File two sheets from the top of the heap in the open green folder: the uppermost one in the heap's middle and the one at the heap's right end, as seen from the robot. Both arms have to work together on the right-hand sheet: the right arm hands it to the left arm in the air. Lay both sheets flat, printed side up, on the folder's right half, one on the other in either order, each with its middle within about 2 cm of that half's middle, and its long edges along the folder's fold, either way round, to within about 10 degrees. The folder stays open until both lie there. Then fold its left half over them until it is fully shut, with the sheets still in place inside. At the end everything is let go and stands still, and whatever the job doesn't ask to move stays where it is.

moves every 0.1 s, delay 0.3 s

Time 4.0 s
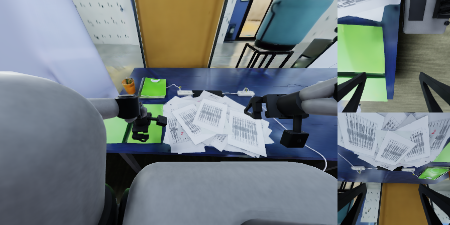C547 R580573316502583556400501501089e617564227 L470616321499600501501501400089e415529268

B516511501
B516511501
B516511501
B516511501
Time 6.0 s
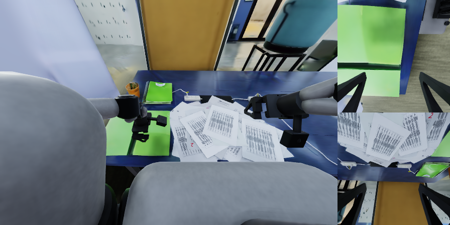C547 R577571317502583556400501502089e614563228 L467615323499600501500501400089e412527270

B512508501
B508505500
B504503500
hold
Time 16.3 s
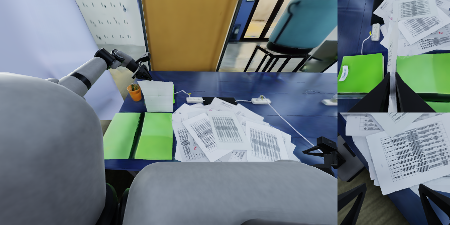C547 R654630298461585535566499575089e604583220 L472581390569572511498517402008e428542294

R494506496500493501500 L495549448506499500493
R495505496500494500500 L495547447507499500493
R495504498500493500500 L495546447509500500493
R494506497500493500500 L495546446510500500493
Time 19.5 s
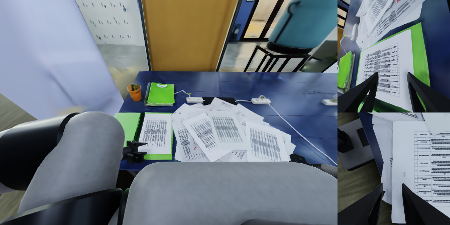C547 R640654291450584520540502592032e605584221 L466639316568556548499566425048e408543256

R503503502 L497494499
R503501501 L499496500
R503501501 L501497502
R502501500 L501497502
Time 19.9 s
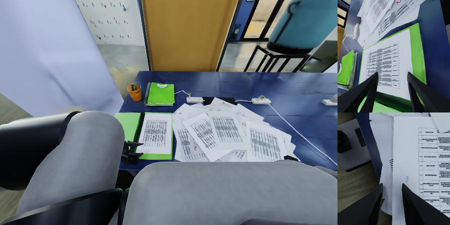C547 R639658291451584522541500591032e605585222 L463636313568556548498566425048e408537255

R502501500 L501497502
R502501500 L501497502
R502501500 L500498501
hold
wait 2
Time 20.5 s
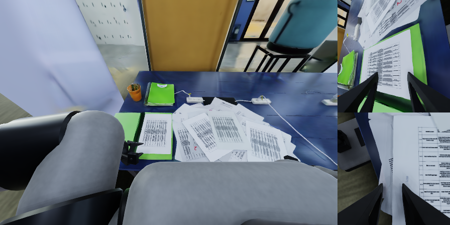C547 R639658292451585522541500591032e605585222 L463635313568556548498566425048e408536255

hold
R500500499500500500468
R500500499500500500468
R500500499499500501483
R500500499500500501493
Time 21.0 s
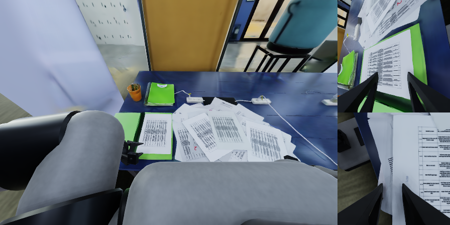C547 R640658292452585522541499591025e605585222 L463635313568556548498566425048e408536255

R499500499500500501493
R499500500500500500493
hold
hold
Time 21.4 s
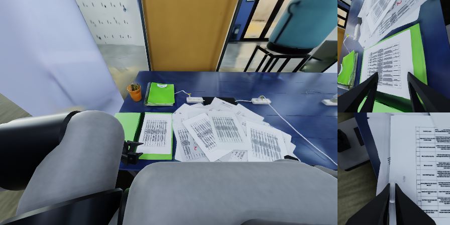C547 R640658292452585522541499591008e605585222 L463635313568556548498566425048e408536255

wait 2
R508495500 L508493505498500500500
R517491500 L516487511495500500500
R535489501500502500493 L527478517493500499500
R548486505502503500493 L529475520491500500500
R541465519506501497493 L533472521491501500500
R527443533511499494493e513481503 L532473522491501501500
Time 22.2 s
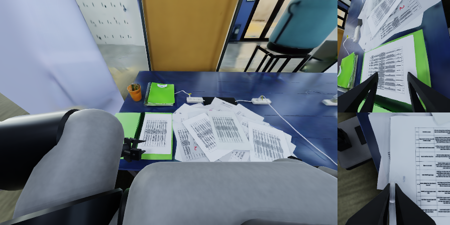C547 R645657290452585521542501591008e607583225 L468631316569557545499563422048e408534255

R516434539514497493493e509482493 L534473523491501501500
R513441530511498494493 L535470525492502500500
R510446522510499496493 L535470524492502499500
R509446521509498496493 L535471523491501499500
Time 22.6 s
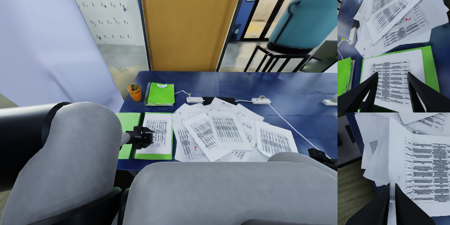C547 R658645297454584530543492590008e612579233 L478622323568563537498552415048e409531256

R509438524511498495493 L536471522491501500500
R508434524512498495493 L537470522491502500500
R508430524512498495493 L538469522492502499500e512506530
R508429524512498495493e509481510 L538470522491502499500e515504533
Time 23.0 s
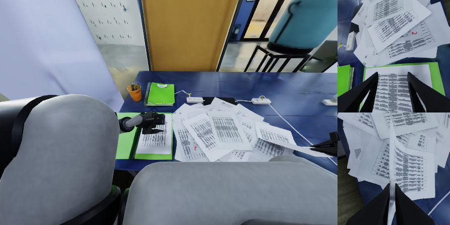C547 R664618308461581543539472588008e615574233 L492610334569568527497539408048e410533262

R505428525513497495493e510479511 L535470524491502500500
R503430525512497495493 L537468524492502499500
R480450528509496497493 L537470522491501499500
R459465532507496498493 L537471521490501500500
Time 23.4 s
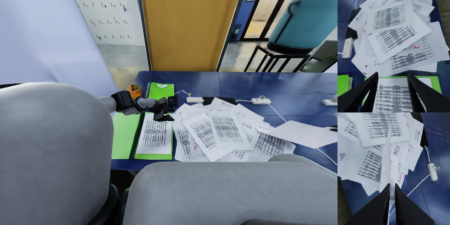C547 R667589318465575556533454582008e617569235 L506599342569570516496526404048e414536273

R439480535505493498493 L537470521491502500500
R437497530502494499493 L538469520491502499500
R437504528501495500493 L538470520490502499500
R438505527501496500493 L538470520490502499500
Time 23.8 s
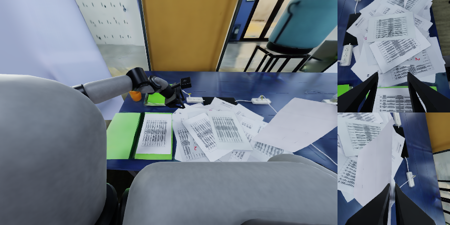C547 R656568331465569564526442577008e618566236 L519588352569572506495514401048e423539287

R437501529502495499493 L540469518492502499500
R437499530502494499493e501502509 L541470516493502499500
R436500530501494499493e503500514 L543472514495502499500
R434495532503494499493 L544473514
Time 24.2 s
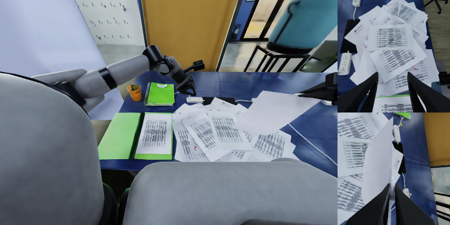C547 R629568343460567562519439577008e617567234 L532577361569572496494501400048e436538300

R438489532505495498493 L542481510
R434494532503494499493 L541487507
R443497526501494499493 L532500502
R454495521502495499493 L525507499
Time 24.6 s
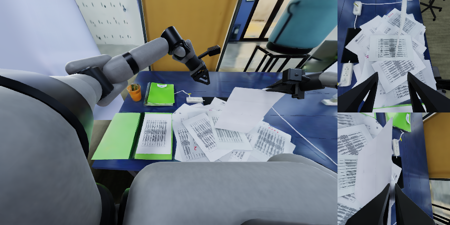C547 R604569354456566561513438577008e619565238 L548567368570571492493495400048e452535308

R469495515502497499493 L518513497
R478498510 L514517499
R489498505 L514520497
R495498502 L515519498
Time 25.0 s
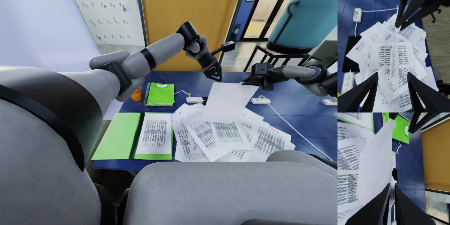C547 R583568364452565559507436576008e622556247 L559565369570571491491496400048e463534311

R498498501 L513516497
L510513498
L507510499
L505508499
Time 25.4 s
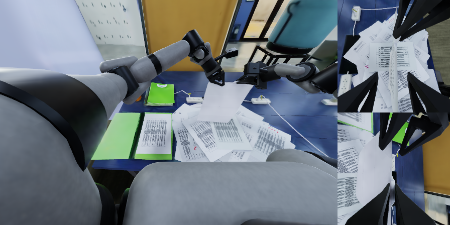C547 R579568366452565559506436576008e623553250 L564571369570571491492495400048e467537312

L503506499
L502505500
L501504500
L501504500
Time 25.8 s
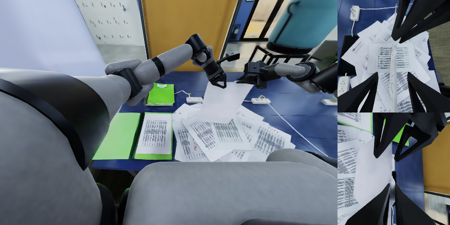C547 R579568366452565559506435576008e623552250 L567574368570571491492495400048e468538312

L501504499
L501504500
L501503500
hold
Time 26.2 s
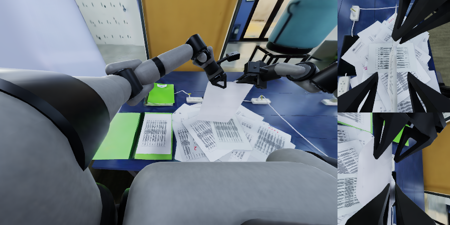C547 R579568366452565559506435576008e623552250 L567574368570571491492495400048e469538312

hold
hold
hold
L500501500500500500460
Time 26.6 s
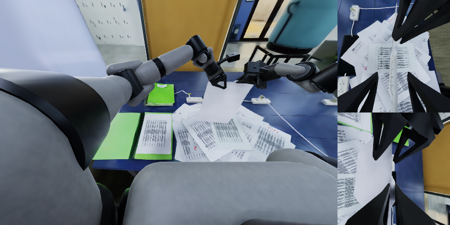C547 R579568366452565559506435576008e623552250 L567575368570571491492495400048e469538312

L500500500500500500460
L500500500500500500465
L500500500500500500486
L500500500500500500493
L500500500500500500493
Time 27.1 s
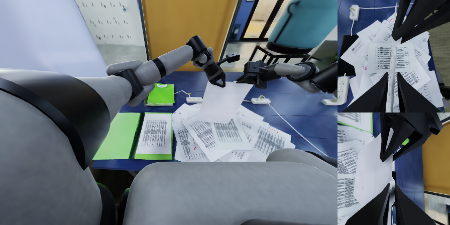C547 R579568366452565559506435576008e623552250 L567575368570571491492495400011e469539312

L500500500500500500493
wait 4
R505497494500500501538
R509494489500500501538
R516496481499501505530 L484495503501499505493
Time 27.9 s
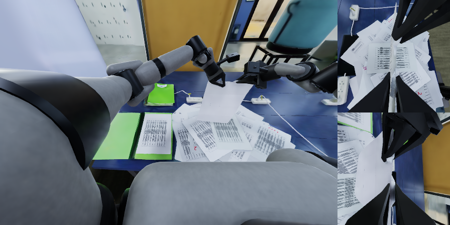C547 R579568366452565559506435576008e623553250 L567575368570571491492495400008e469539312

R521501476498503509509 L469490506503499509493
R520517478496505514500 L447483512505498514493
R515526482496505517500 L436480516506498516493
R510531487496506519500 L431484518506497514493
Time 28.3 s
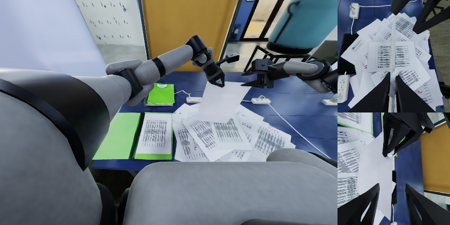C547 R583564362450563559510436576044e622557246 L564575368567573492493495400008e467537312

R510533491496507520500 L430487519506497510493
R509534492495506520500 L430494520504497506493
R510533493496507519500 L430498522504497503493
R509532494496507519500 L432500526504497501493
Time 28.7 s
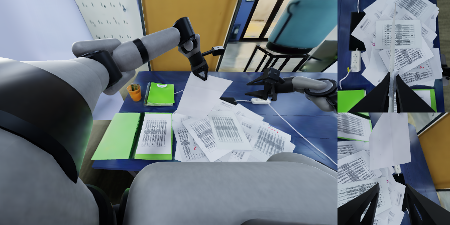C547 R587573356441554560529445578045e618568238 L541569375553585500496502400008e457526309

R508532493496506519500e486523489 L434501529503498500493
R507532493496506518500e485524491 L435503535502498500493
R505530494496506518500 L437505538502499500493
R499526497496505517500 L441509535502500496493
